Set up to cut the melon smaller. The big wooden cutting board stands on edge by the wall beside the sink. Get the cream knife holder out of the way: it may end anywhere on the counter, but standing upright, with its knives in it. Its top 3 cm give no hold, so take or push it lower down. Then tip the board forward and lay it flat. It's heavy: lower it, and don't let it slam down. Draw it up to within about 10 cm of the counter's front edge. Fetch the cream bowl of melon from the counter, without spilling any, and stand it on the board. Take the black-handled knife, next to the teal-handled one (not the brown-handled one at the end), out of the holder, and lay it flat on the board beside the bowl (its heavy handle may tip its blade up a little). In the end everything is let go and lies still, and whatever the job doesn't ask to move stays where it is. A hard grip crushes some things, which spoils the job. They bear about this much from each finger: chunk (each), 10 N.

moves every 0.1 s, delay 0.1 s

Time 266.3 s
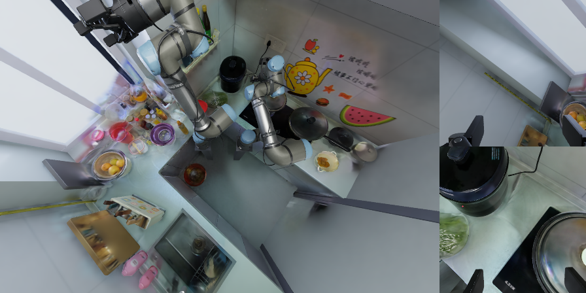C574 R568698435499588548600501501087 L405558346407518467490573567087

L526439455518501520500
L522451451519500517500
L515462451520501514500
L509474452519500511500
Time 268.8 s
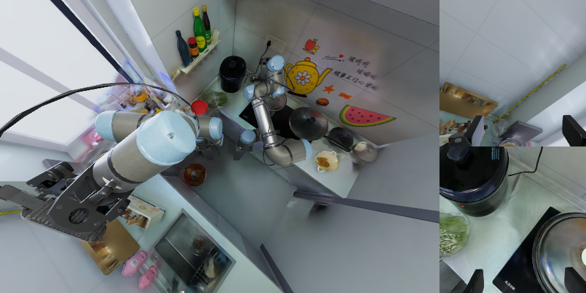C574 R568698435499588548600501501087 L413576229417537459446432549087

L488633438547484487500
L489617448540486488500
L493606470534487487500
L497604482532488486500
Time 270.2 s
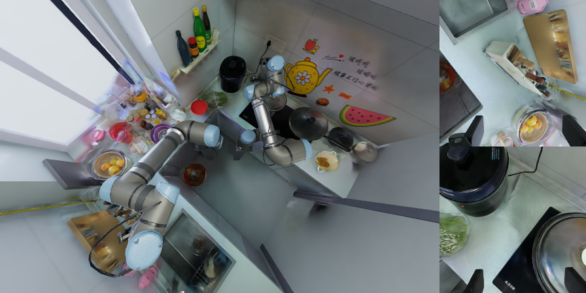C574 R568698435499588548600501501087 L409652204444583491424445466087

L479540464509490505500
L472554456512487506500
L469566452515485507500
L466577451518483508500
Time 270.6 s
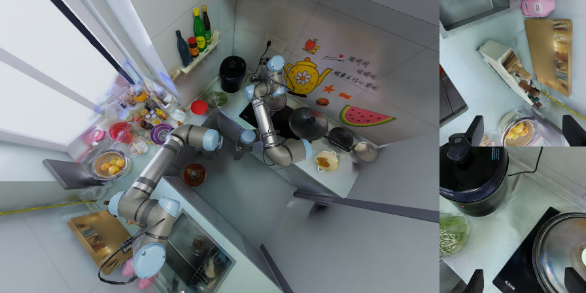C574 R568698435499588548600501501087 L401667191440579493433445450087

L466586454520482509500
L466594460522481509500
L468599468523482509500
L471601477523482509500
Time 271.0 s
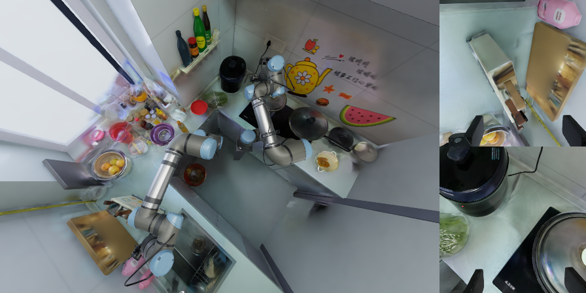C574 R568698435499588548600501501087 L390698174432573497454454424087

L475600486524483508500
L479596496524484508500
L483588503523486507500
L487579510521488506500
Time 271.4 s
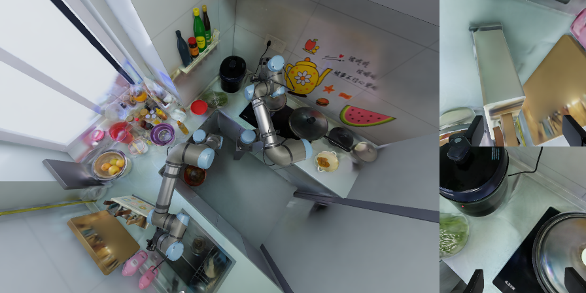C574 R568698435499588548600501501087 L381733169424565502477475406087

L490567513518490505500
L493555514516492504500
L495541513512494503500
L497525508508496502500
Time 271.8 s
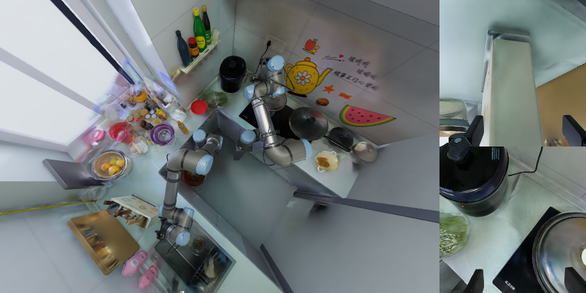C574 R568698435499588548600501501087 L377756174419559506490495401087

L499512504503498501500
L500504501
L500502500
hold
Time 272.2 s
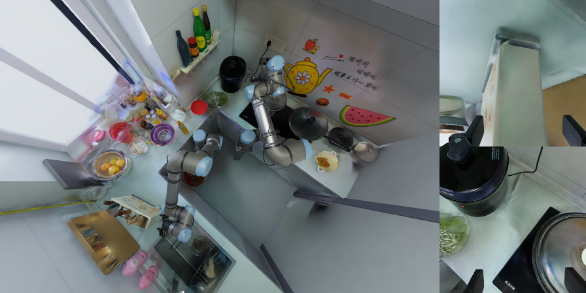C574 R568698435499588548600501501087 L377761175418557506492500400087

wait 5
L494501500
L488501499
L488501499
L489500501
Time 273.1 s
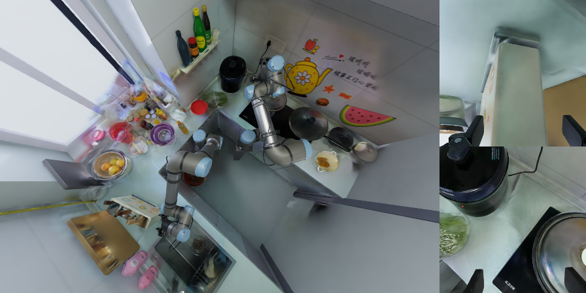C574 R568698435499588548600501501087 L374761175418557506492500400087

L489500504
L486500504500502500500
L487501503500504500500
L488500499500509500500
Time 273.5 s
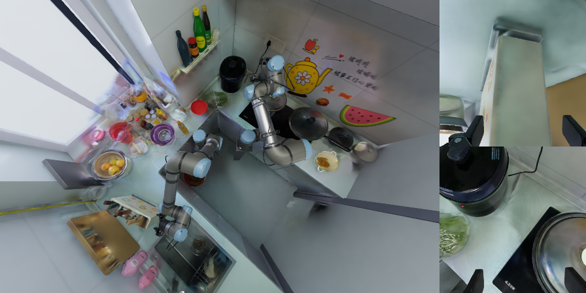C574 R568698435499588548600501501087 L370761176418557507491500400087

L489500496500512500500
L490499496500515500500
L491500499500515500500
L492500503500515500500
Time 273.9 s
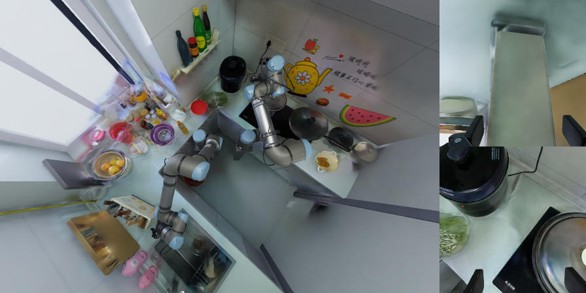C574 R568698435499588548600501501087 L366761175420557519476500403087

L493500504500514500500
L492500506500509500500
L491500507500504500500
L489500508
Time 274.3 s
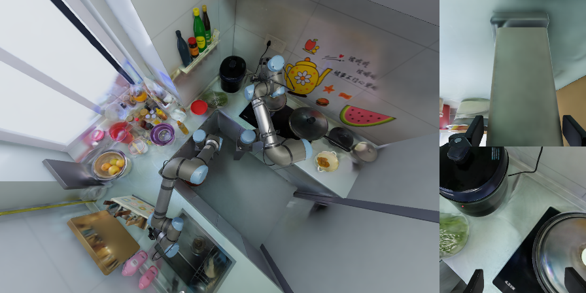C574 R568698435499588548600501501087 L363761176424557531462500408087

L489498508
L491498506
L492498505
L496498502
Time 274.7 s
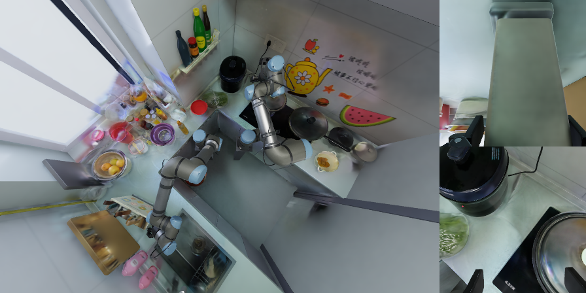C574 R568698435499588548600501501087 L359762178424558531462500408087

L498498502
L500498501500500500472
L500498501500500500472
L505498502500495500474
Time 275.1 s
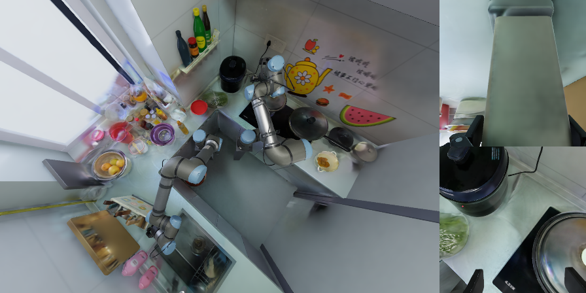C574 R568698435499588548600501501087 L359762179424558531462500408086

L511498504500491500474
L511498503500492500474
L511498503500492500490
L512498503500491500490
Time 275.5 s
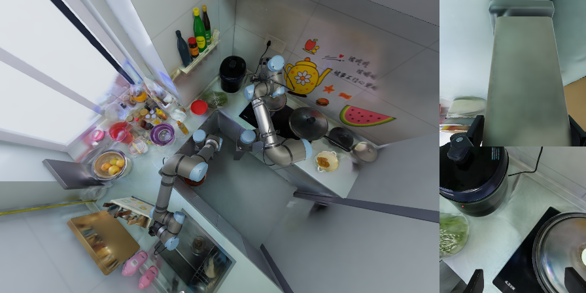C574 R568698435499588548600501501087 L361762180422558525470500405085

L515498504500488500490
L515498503500489500490
L516498504499488501490
L515498504499489501490
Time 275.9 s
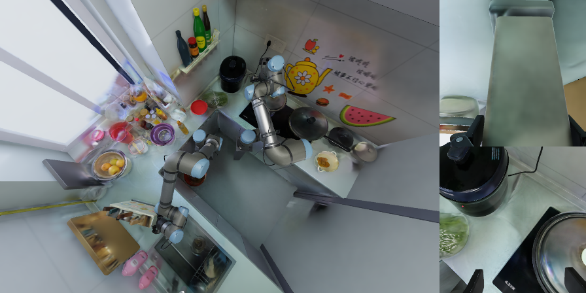C574 R568698435499588548600501501087 L366762181420558514483500402086

L516498504500488500490
L515498503500489500490
L516498503500489500490
L515498503500489500490
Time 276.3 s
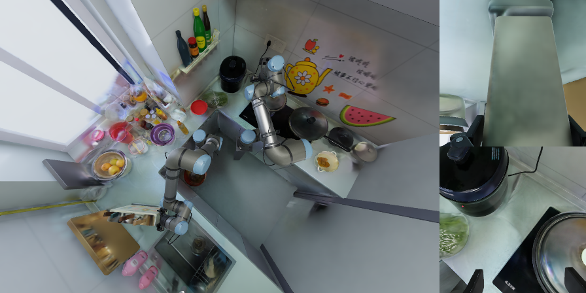C574 R568698435499588548600501501087 L371762183418557503497500400086

L516498504500488500490
L515498504500488500490
L515498504500489500490
L515498504500489500490
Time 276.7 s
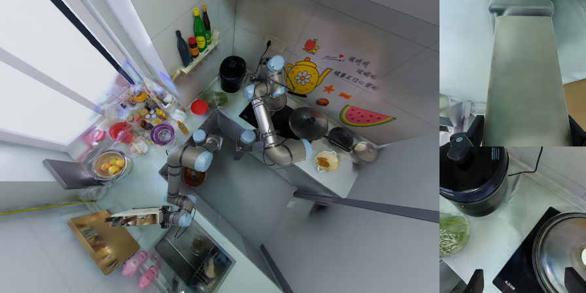C574 R568698435499588548600501501087 L377761184419558491511500401086

L516498504500489500490
L516498503499488500490
L516498503500488500490
L516498503500489500490
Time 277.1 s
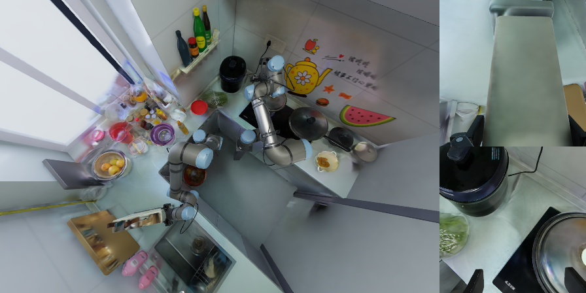C574 R568698435499588548600501501087 L382761186421558479525500403086

L515498504500489500490
L516498504499488500490
L515498504499488500490
L515498504500489501490
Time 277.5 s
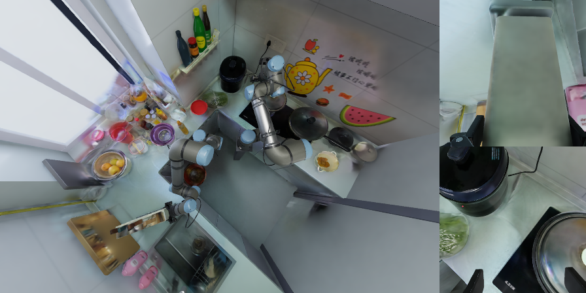C574 R568698435499588548600501501087 L387761187425558468539500408086

L515498504500489500490
L515498504500489500490
L516499504499488500490
L516498504499488501490
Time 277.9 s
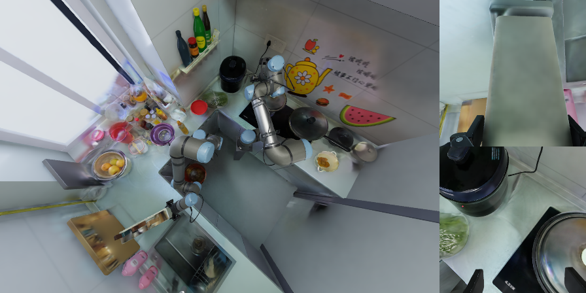C574 R568698435499588548600501501087 L393761189430558458552500414086

L515498504500489500490
L515499504500489500490
L515498504500489500490
L516498504499489500490
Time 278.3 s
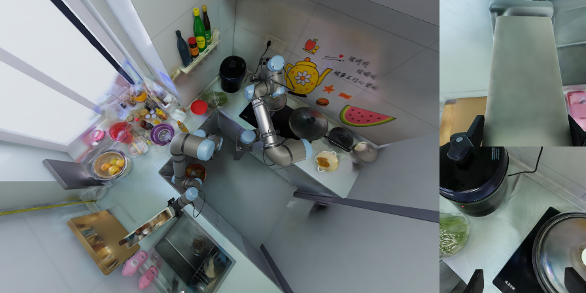C574 R568698435499588548600501501087 L398761190437558448563500423086

L516498504500489500490
L516498504500488500490
L515498504500488500490
L515498504499489500490
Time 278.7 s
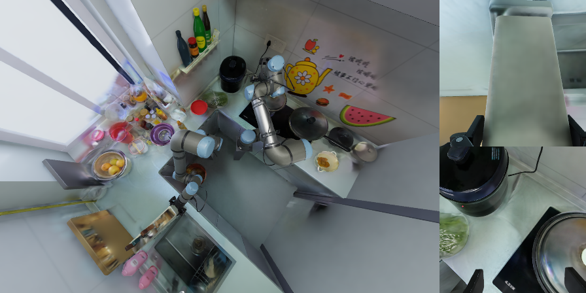C574 R568698435499588548600501501087 L404761192445558440574500433086

L515498505499489500490
L512498503500492500490
L506499501500497500514
L501499500500503501500
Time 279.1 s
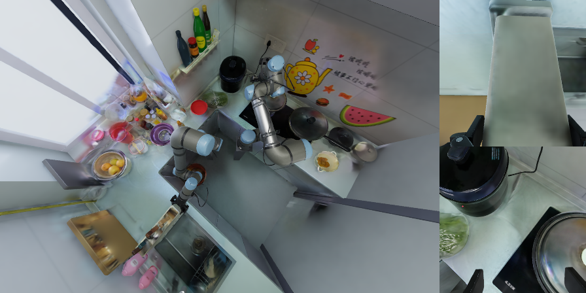C574 R568698435499588548600501501087 L408761194453558434581500442086

L501497502499505501500
L503496504500505500500
L506494507500503500500
L508492509
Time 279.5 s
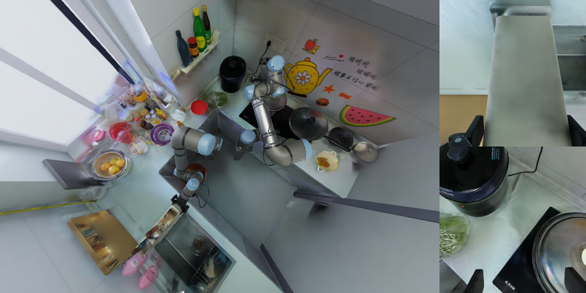C574 R568698435499588548600501501087 L409760194449557436578500438087

L509491511
L510491511
L510491511
L509491511
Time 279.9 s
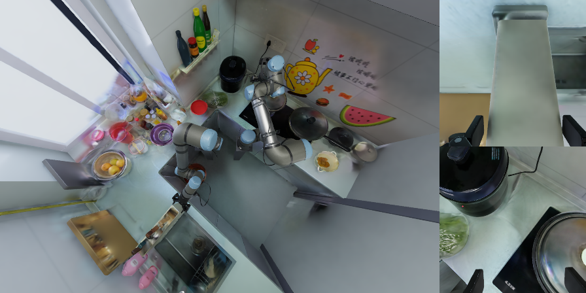C574 R568698435499588548600501501087 L412757198448557436578500437087

L509491511
L507490512
L506490513
L504490513
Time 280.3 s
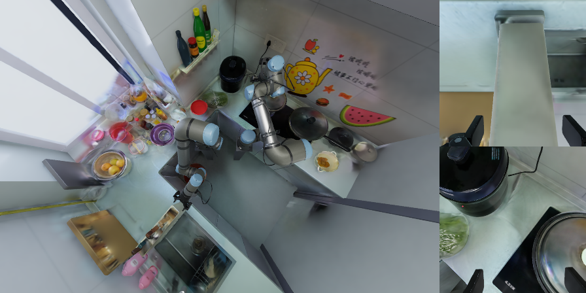C574 R568698435499588548600501501087 L415753202448557436578500437087

L504490513
L502493509
L501497505
hold
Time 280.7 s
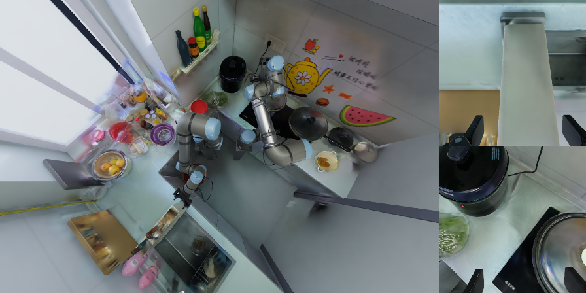C574 R568698435499588548600501501087 L416750206448557436578500437087

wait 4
L497496502500501498500
L488487507498503495500
L476474515496507491500
L468463525494510487500
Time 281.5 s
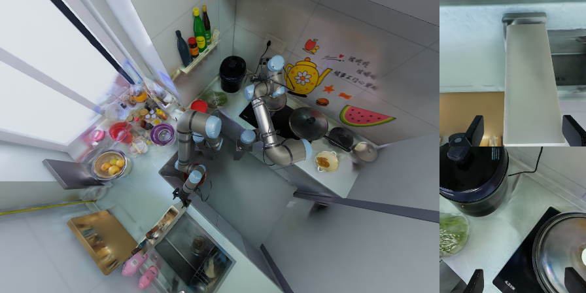C574 R568698435499588548600501501087 L413748208449559437576497436087

L467457534493512484500
L470454541491513483500
L476455544491513483500
L483461542491512485500
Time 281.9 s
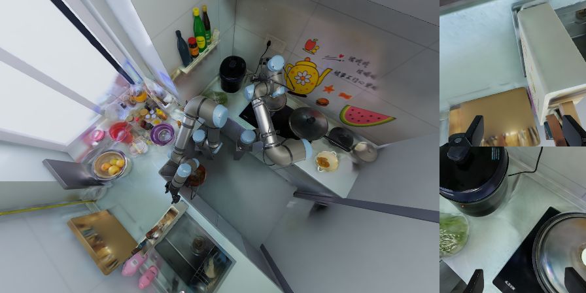C574 R568698435499588548600501501087 L402733220452563439563477426087

L491470535493510488500
L496481522495507492500
L499492510498503496500
L499497502
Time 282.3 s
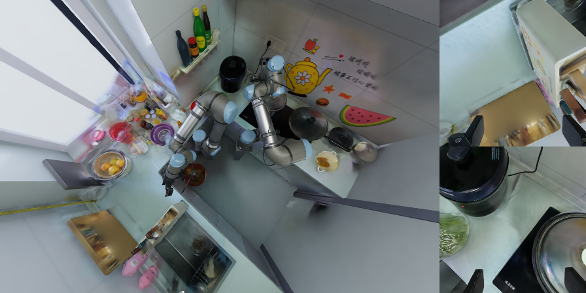C574 R568698435499588548600501501087 L398723232455566440550463422087

hold
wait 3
L498498498
L493494493499502499500
L484488486498503498500
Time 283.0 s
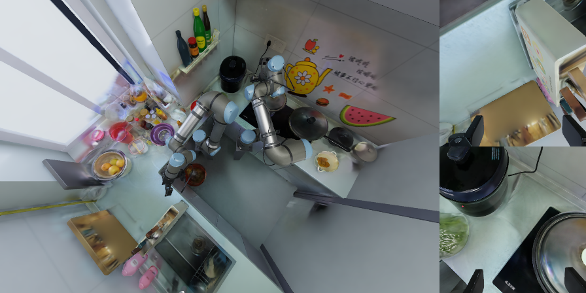C574 R568698435499588548600501501087 L398723231455566439550462422087

L475482478497505496500
L467477471497505495500
L460474464496507493500
L452473459495508492500
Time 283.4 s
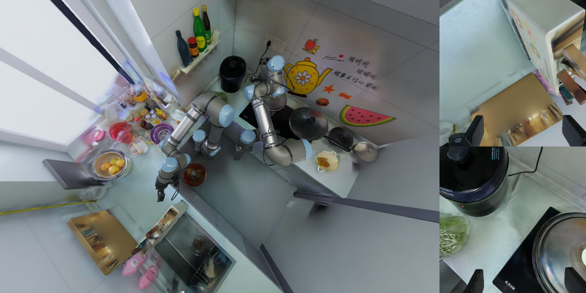C574 R568698435499588548600501501087 L388716223455566440543457421087

L445473453494510491500
L438474449494510491500
L433477446493511491500
L429483445493512490500
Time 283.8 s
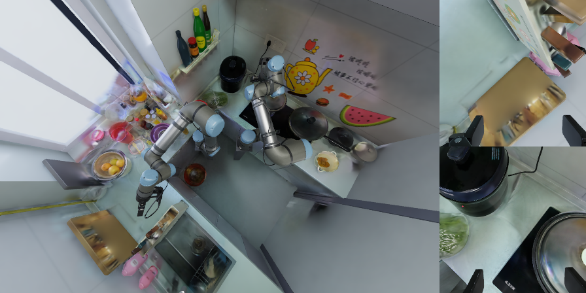C574 R568698435499588548600501501087 L368706205455567441528447420087

L426488444492513489500
L424494444493513489500
L422501445492513489500
L423508447492513489500
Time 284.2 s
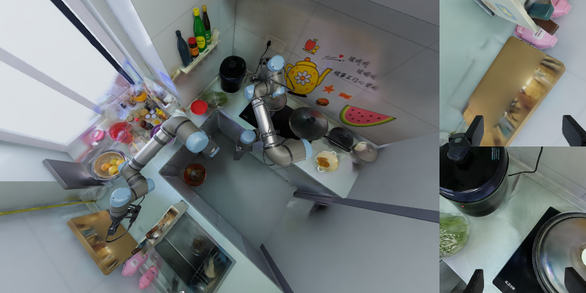C574 R568698435499588548600501501087 L342701184455567442507438422087

L424514451492513489500
L427520455493513490500
L431526459493512490500
L436530464493512490500
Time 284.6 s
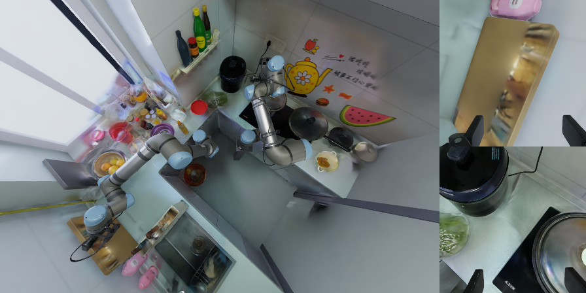C574 R568698435499588548600501501087 L315706166454568443486431429087

L442531469493511490500
L448533474494511491500
L454534479495510492500
L461533483495509493500
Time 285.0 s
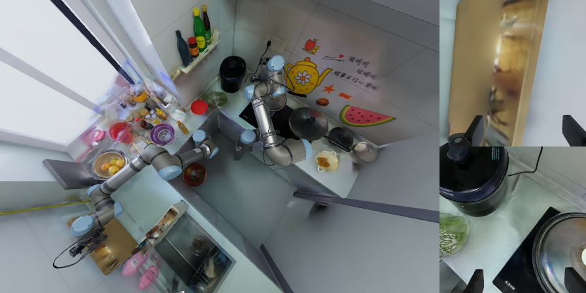C574 R568698435499588548600501501087 L295717154455569444468428438087

L468529487496507495500
L475524490496506496500
L482518493498504497500
L489512496499503497500
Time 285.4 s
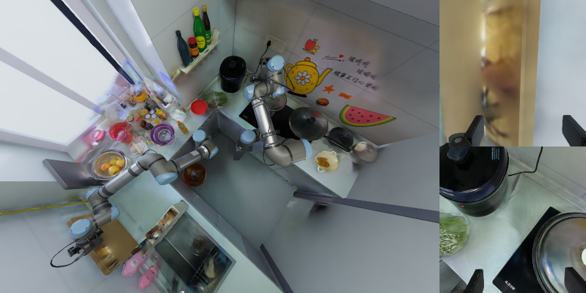C574 R568698435499588548600501501087 L284727149454569444458428445087

L496506498
L499503500
L500502500
hold
